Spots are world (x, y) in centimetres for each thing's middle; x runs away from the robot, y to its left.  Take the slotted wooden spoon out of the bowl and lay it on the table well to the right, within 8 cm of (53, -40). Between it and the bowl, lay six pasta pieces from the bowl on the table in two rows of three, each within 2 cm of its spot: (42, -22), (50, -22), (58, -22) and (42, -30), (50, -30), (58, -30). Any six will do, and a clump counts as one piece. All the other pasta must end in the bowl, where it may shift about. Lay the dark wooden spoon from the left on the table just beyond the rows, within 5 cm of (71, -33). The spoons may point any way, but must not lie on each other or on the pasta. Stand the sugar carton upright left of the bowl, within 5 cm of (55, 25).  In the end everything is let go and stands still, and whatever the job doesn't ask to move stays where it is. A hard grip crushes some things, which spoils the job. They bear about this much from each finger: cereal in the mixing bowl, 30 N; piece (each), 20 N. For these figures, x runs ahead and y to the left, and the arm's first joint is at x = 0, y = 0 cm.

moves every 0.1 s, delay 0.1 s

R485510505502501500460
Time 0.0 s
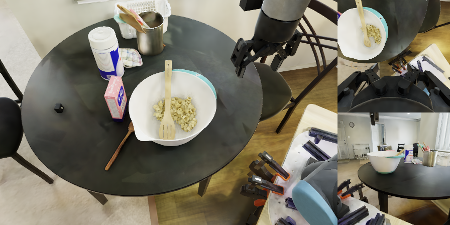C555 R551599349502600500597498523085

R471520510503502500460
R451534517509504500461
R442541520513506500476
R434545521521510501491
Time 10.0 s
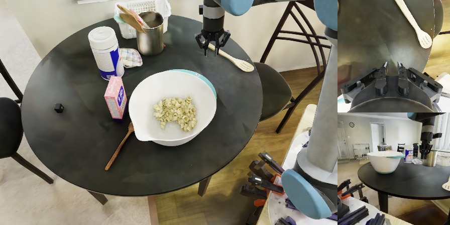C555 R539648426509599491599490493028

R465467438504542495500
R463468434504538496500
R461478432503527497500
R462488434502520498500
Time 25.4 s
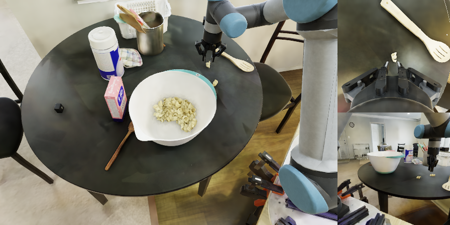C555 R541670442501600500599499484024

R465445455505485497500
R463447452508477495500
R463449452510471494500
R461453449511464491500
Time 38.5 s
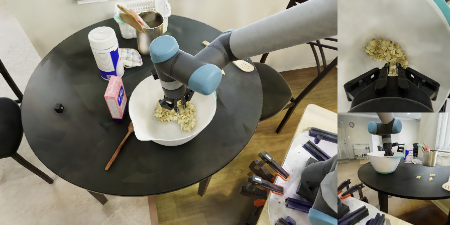C555 R507663371519598507590480539018

R497483500
R498496501
R498496501
R499497500
R499497500
R499497500
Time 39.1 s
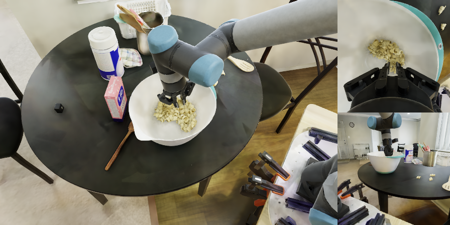C555 R507657371519598507590480539018

R499498500
hold
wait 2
R507483504
R514467509
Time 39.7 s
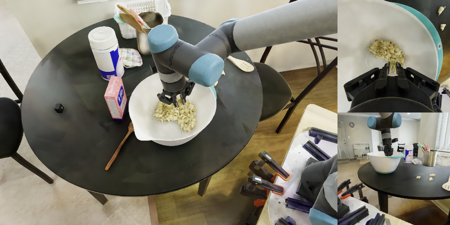C555 R507656371518598508590480539018

R530449518500500501500
R541444525499500502500
R553452531498500504500
R557466533498500505500
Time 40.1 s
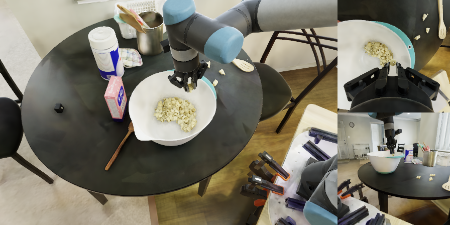C555 R517639378516598507590482539018

R561496535497500506500
R562517536497500507500
R560541535496500507500
R556550532496500507500
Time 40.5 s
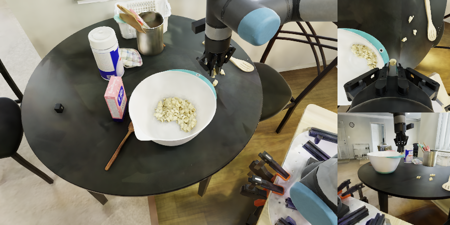C555 R539638390508600504592491539018

R552560529497500506500
R549564527497500505500
R542567523498500502500
R537567520
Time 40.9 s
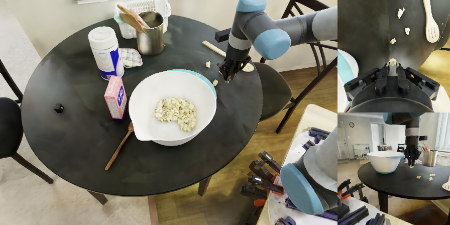C555 R557658401501600501592499539018

R523555510
R513543504
R504523498
R503513498
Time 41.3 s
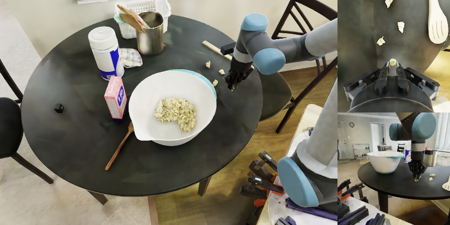C555 R564675406501600501592499539018

R502504497499500501508
R502504498499500501508
R502504498499500500507
R501502499
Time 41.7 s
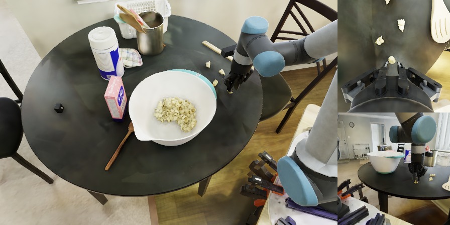C555 R565677405500600500592500539026

hold
hold
hold
R496482497
R493463494
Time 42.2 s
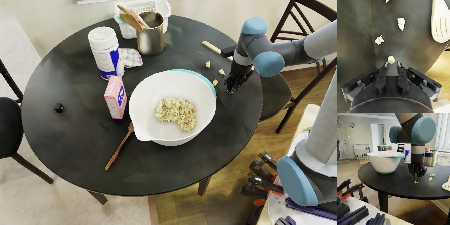C555 R565677405500600500592500539026

R481442483503498499500
R471434475505496498500
R461432466509491495500
R459434464511488493500
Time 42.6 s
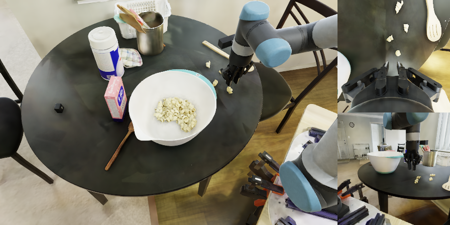C555 R558658398502600503591497542026

R454442460514483490500
R450447459516481488500
R444468456516481487500
R442485455514483488500
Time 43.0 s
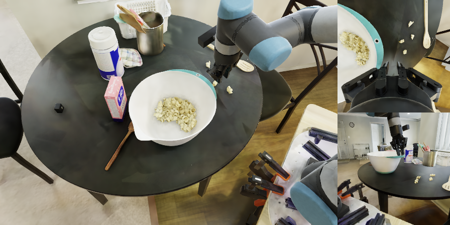C555 R541638384513597521578477558026

R443517456510487490500
R445535459508490492500
R450553464505495495500
R454557468503497498500
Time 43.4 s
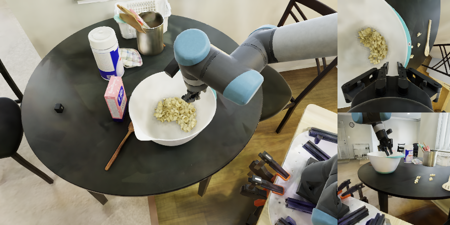C555 R521645369520591536564460565026

R469554481
R481546492
R493525500
R497511499
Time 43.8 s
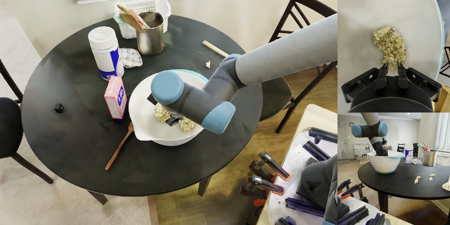C555 R510663363520590537563459566026

hold
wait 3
R502511504
R504523509
R505527511
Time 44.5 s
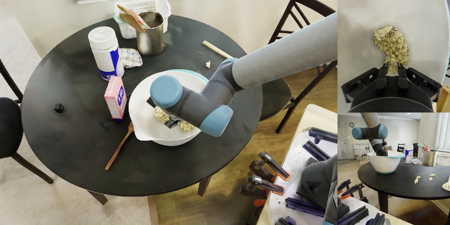C555 R510666363520590538563459566026

R505523509
R504512505
R503507502
hold
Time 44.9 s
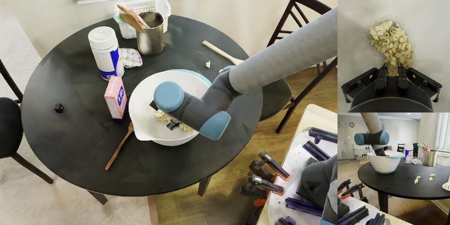C555 R511673366520590538563458566026

hold
R501501501500500500492
R501501501500500500492
R500501501500500500493
hold
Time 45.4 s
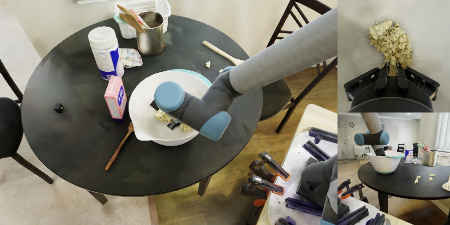C555 R511673366520590538563458566018

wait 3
R499487498
R497474496
R496459494
R495455494
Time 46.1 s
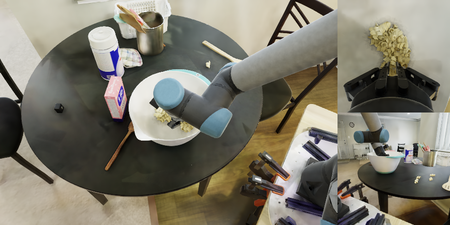C555 R511668365521590537563458566018

R496468496
R497484498
R498496500
R498496500
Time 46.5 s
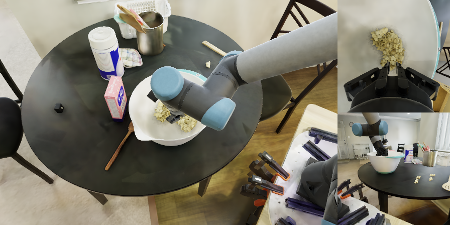C555 R511659364521590537563458566018

R498496500
R498497500
R499497500
hold
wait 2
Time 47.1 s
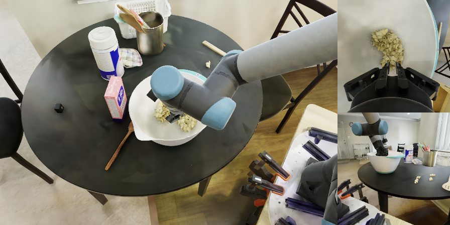C555 R510658364520590538563458566018

hold
R503483508
R506466516
R513448534498500503500
R518443545496500505500
